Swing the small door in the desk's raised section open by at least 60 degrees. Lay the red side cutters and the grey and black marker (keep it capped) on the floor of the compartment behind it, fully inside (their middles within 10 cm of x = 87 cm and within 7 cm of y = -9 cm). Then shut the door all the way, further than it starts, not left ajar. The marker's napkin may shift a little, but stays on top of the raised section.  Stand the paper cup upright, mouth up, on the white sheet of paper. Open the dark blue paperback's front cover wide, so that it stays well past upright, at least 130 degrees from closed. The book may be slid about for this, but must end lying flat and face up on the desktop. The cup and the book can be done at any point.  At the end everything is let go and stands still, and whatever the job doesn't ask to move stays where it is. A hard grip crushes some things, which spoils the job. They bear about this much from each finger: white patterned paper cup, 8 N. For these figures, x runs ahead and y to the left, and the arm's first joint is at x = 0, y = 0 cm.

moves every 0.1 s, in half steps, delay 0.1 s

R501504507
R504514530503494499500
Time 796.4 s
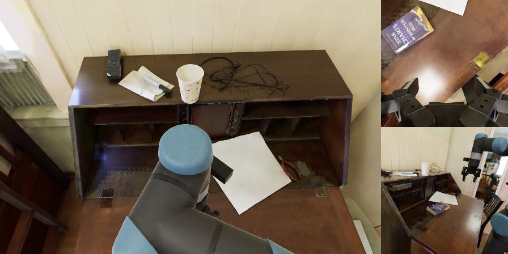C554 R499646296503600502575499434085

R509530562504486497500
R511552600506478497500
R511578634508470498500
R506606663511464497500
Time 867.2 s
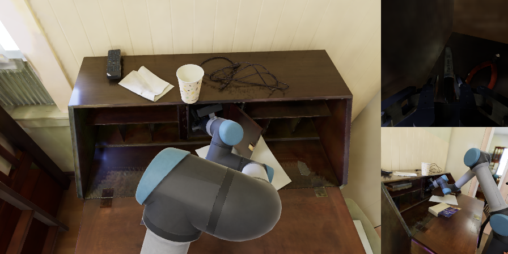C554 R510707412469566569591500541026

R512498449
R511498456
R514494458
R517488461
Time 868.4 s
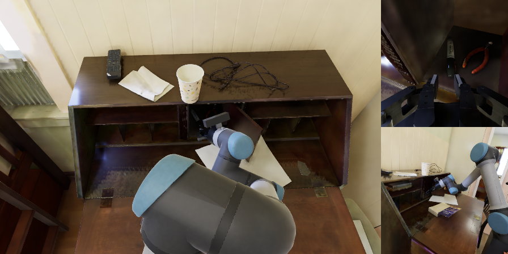C554 R515702396469566569591500541026

R566426385
R575414368
R580406359
R563428391
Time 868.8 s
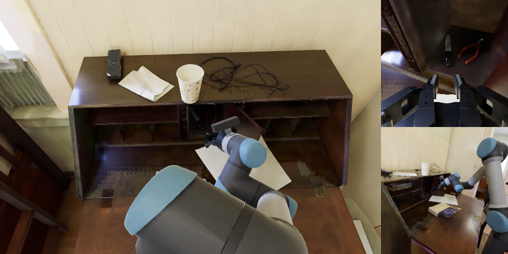C554 R523692383469566569591500541026

R565426390
R578424399502498501500
R597414403
R621406414502494501500
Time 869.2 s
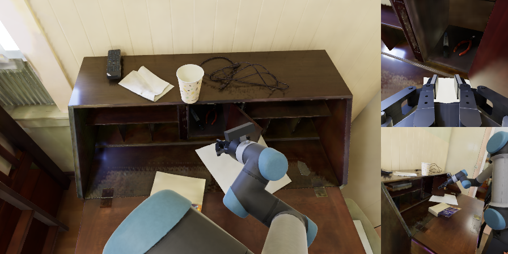C554 R531683370469566569591500541026

R638402428502492501500
R610424449502492501500
R616424459502492501500
R621422464502490501500
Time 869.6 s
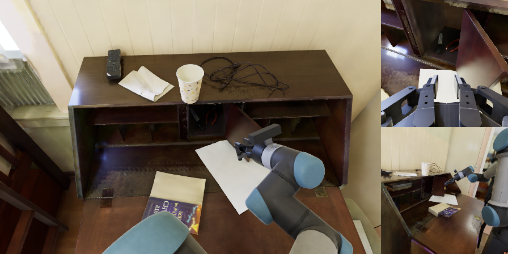C554 R545673362466565568590500544026

R614428467502492501500
R608432470502492501500
R579450477
R553466486
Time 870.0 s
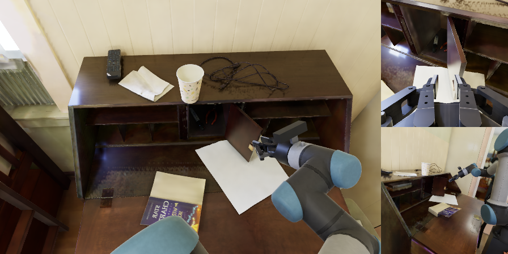C554 R558665358463565567588501547026

R532480492
R518490496
R512494500
R509496500
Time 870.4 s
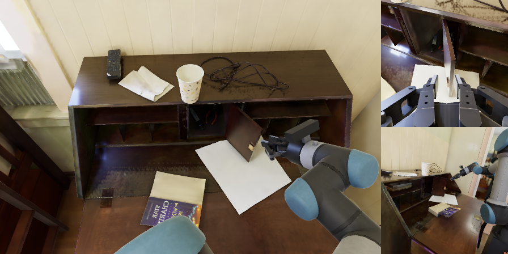C554 R561662357463564567588501548026

R506498501
R504498500
hold
hold
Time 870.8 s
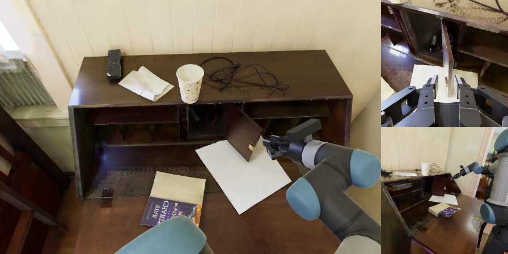C554 R562662357463564567588500548026

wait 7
R505508507
R515514515
R522518522500498500500
R521516521
R524516522501496498500
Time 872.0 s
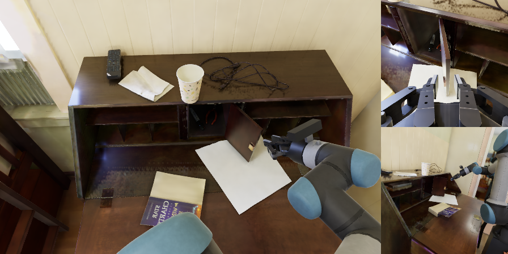C554 R564664359463564567588501548026

R525516525
R528518527
R525516525501496498500
R526516528
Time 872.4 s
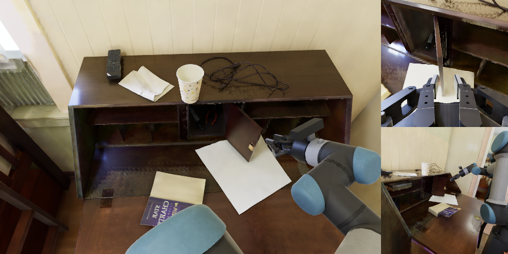C554 R568666362462564567587500549026

R524516531500494500500
R525516534
R520512538500494500500
R515510543500492500500
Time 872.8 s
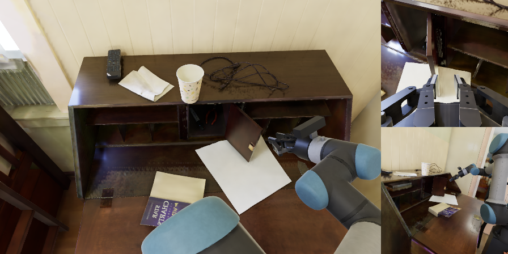C554 R570669365461564566586500551026

R510506540500494500500
R502504542500494500500
R495502543501494498500
R492502535
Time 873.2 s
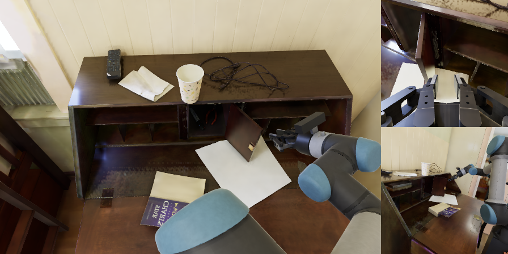C554 R571669370459564565585500553026

R484502530
R477502529
R468502517
R462500506
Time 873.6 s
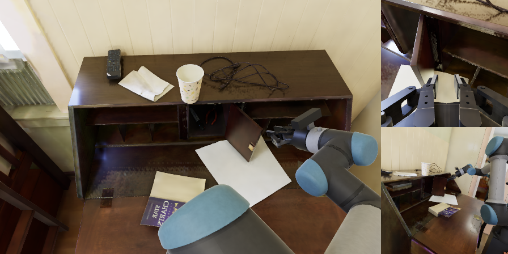C554 R569670373459564565584500554026

R460500498
R457500487500502500500
R455500482
R455500478
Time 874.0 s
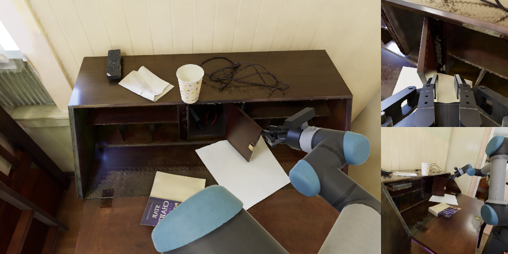C554 R564670372459564565585500553026

R458500477500504500500
R458500477
R457500479500506500500
R455500478
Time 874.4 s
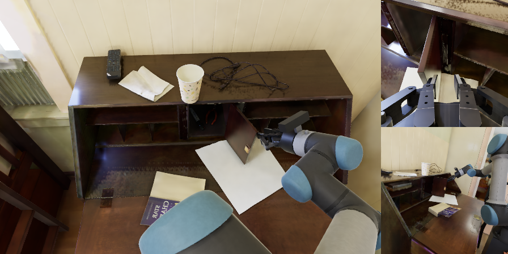C554 R560671370460564565585500552026

R456500480
R455502482501506498500
R454502484
R451502485501506498500
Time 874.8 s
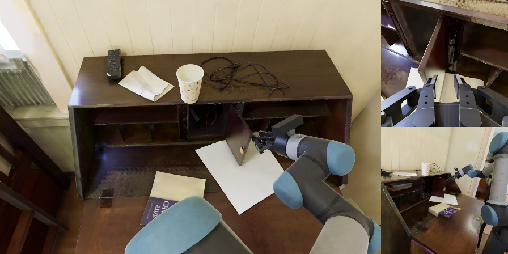C554 R555671368461564566587500550026

R455502487
R454500488500506500500
R453500490
R450502491500506500500
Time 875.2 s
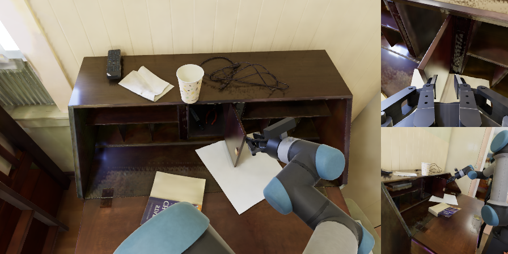C554 R550672366463564567588500548026

R454502493
R452502496500506500500
R451502498501506498500
R450502500501506498500
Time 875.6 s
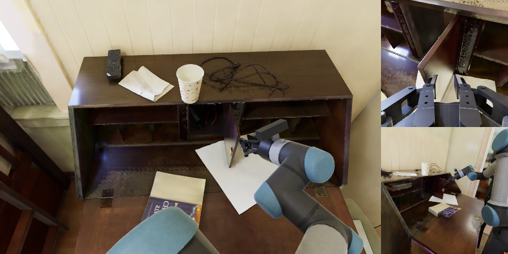C554 R545672366465564568589500546026

R453502499501506498500
R452502501
R452502503500506500500
R450502507
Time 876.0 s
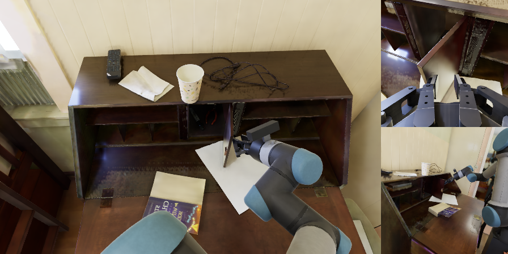C554 R539673366466564569590500544026

R453500506500506500500
R453500511
R454502513500506500500
R453502515
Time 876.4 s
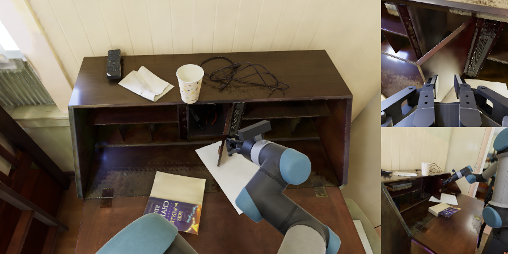C554 R534673367468564570591500542026

R456502517500506500500
R457504520
R458504522
R457506524
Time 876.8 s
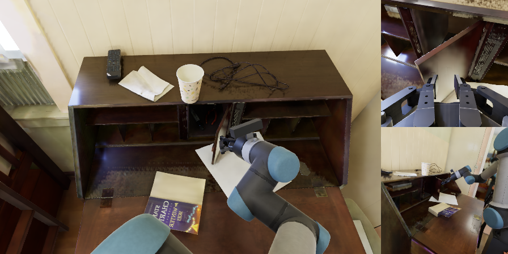C554 R529674369470564570592500539026

R460506523
R460506526
R463504530
R464504533
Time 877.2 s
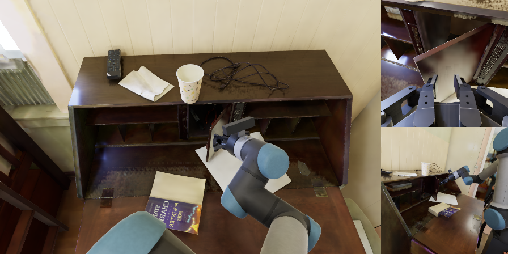C554 R524675372470564570592501539026

R466502532
R469502535
R471502536
R472502539
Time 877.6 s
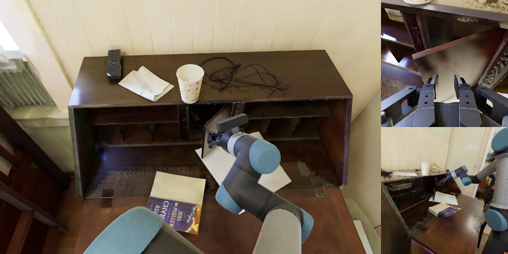C554 R520675375470564570592501539026

R473502537
R473502537
R473504540
R473504540
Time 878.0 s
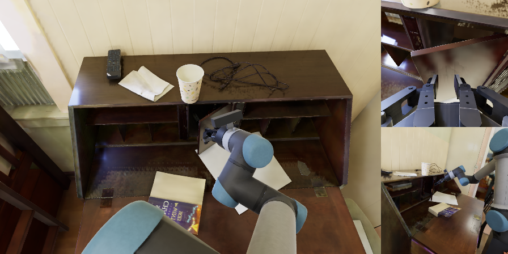C554 R517676380470564570592501539026

R474504538
R476502539
R478502536
R479502534
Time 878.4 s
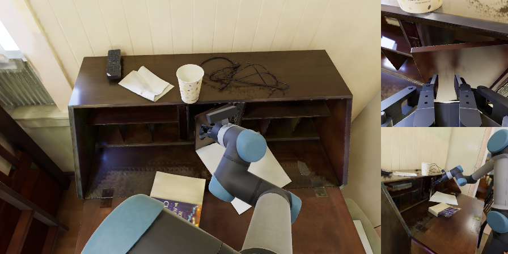C554 R514677385470564570592501539026

R480502532
R482502529
R485500526
R489500524
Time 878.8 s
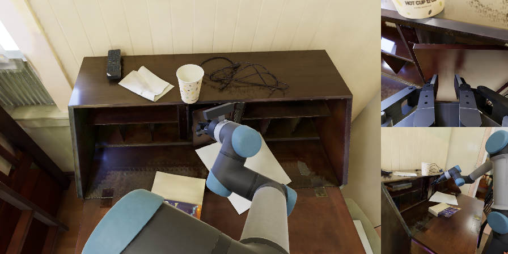C554 R512677388470564570592501539026

R490500522
R493498521
R494498519
R494498519
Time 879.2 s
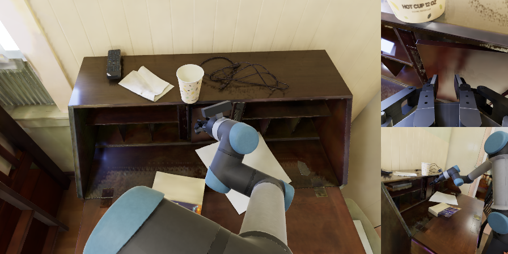C554 R511677390470564570592501539026

R495498518
R496498516
R497498514
R498498512
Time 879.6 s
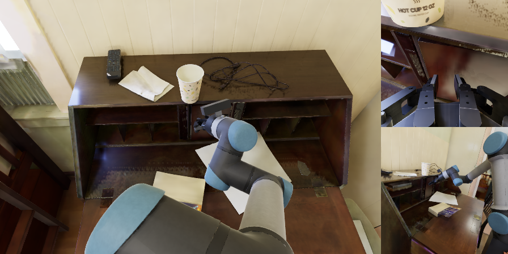C554 R511677392470564570592501539026

R498498512
R498498512
R499498511
R499498511
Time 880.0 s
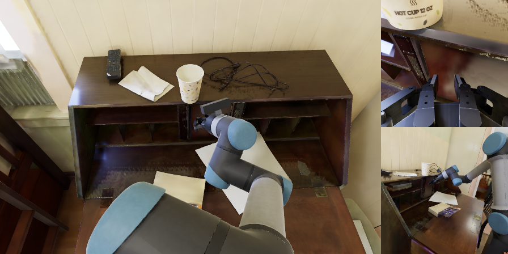C554 R511677393470564570592501539026

R499498511
R497498510
R497498510
R497498510
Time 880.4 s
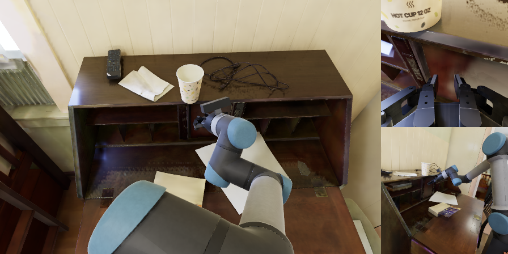C554 R511677394470564570592501539026

R496498511
R496498511
R494496511
R495496509
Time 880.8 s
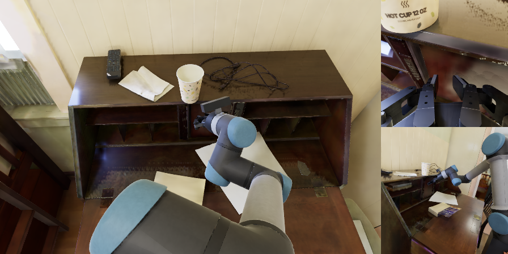C554 R511678395470564570592501539026

R493494508
R494494506
R495494504
R495494504
R495494504
R495494504
R495494504
R497482485
R498470467
R483444445
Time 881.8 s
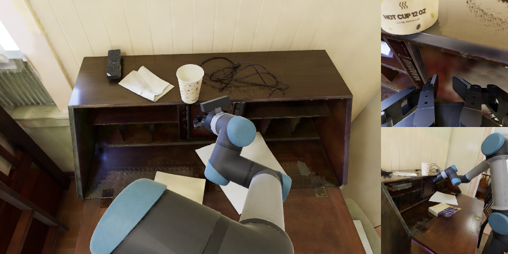C554 R510677394470564570592501539026

R468424430
R447400423503502499500
R427382421503504499500
R434380438513516501519
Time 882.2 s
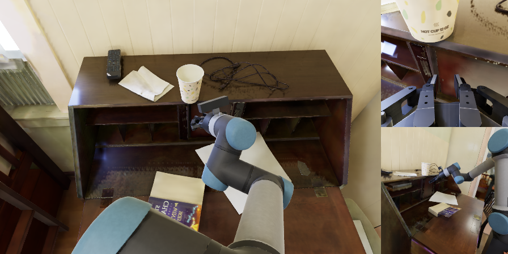C554 R507668387470564571592500539026

R445382456523526504519
R463394475531534506535
R478404490536540509535
R488412500539542508539
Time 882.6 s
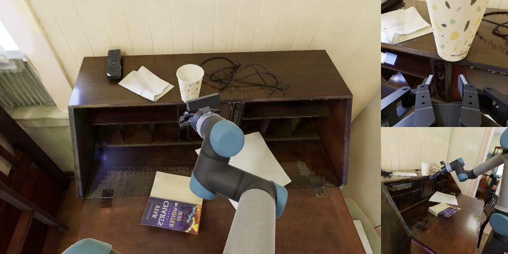C554 R501653382479555581597498526051

R494416503541544509532
R497428505536538509529
R498440504532534508524
R498460504522522505513
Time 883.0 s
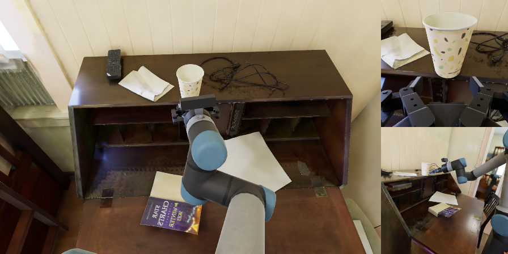C554 R500645383492542591600499510080

R497476501514514503508
R497488501506508501500
R498494499
hold
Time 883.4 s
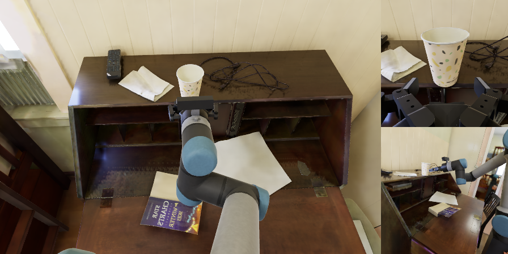C554 R500642383495538593600500505085

hold
hold
hold
hold
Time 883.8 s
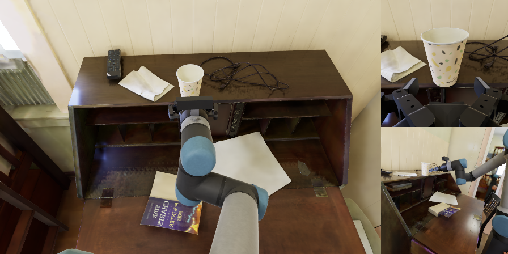C554 R500642383496538592600500505085

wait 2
R499502511
R496504523
R495508534
R497508539
R496508544
R499504543
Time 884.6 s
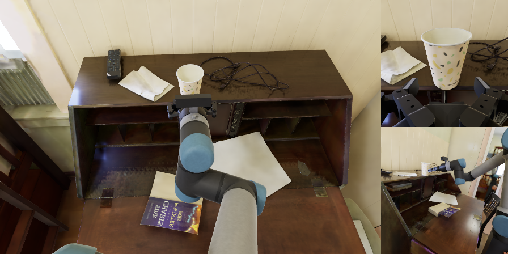C554 R499643386496538592600500505085

R499502543
R500502541
R499502538
R499502534
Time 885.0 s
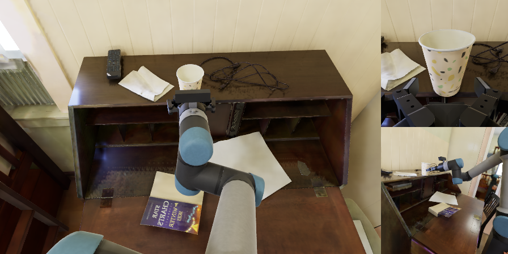C554 R499643391496538592600500505085

R500502532
R501502528
R502502526
R501502523
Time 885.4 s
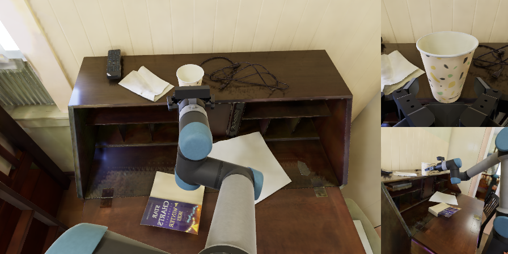C554 R499643394496538592600500505085

R501502519
R501502519
R500502516
R500502516
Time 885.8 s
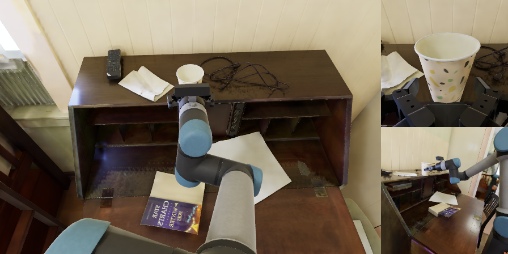C554 R499643396496538592600500505085

R500500516
R500500516
R501500514
R501502514
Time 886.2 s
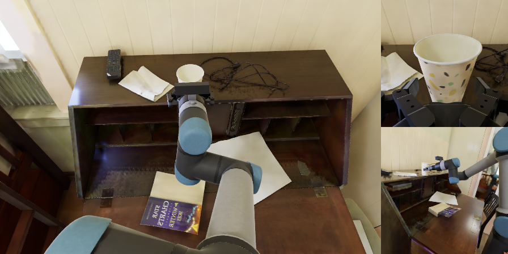C554 R499643397496538592600500505085

R501502514
R502502513
R502502513
R502502513
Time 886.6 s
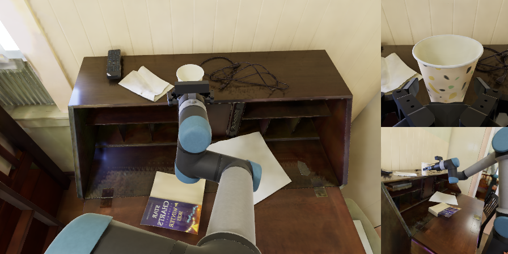C554 R499643399496538592600500505085

R502502513
R502502513
R500502512
R499502513
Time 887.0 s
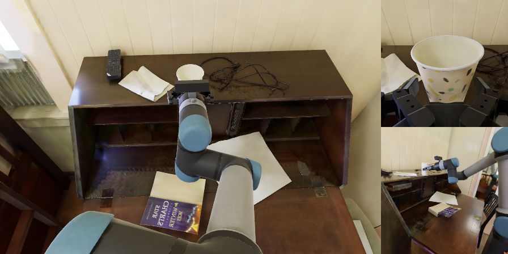C554 R499643399496538592600500505085

R500500512
R501500510502500501495
R502500508502500501495
R502502505500500500495
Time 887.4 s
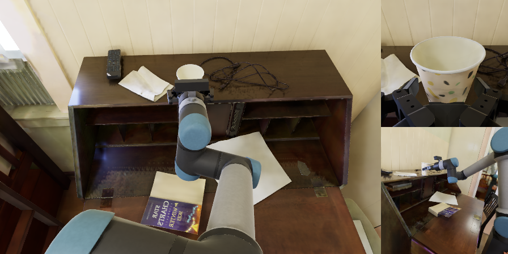C554 R499643400496538593600500505085

R502502505
R503500504
R503500504
hold
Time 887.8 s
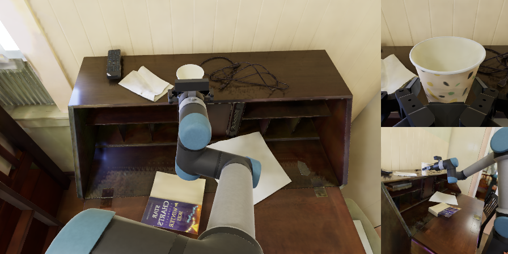C554 R499643401496538593600500505080

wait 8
R499492502
R499484506
R500476509
R499470511
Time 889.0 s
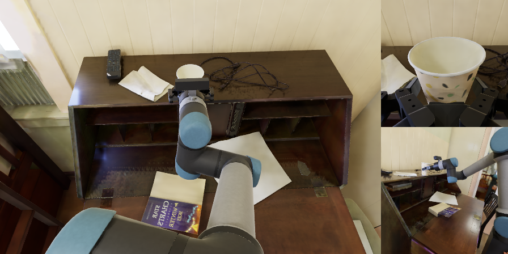C554 R499643401496538592600500505080

R499462511
R497456510
R499444493
R503432479
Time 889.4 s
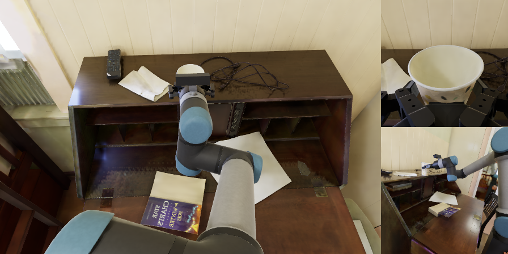C554 R499638402496538592600500505080

R509422446
R518416418
R523414396
R526414382
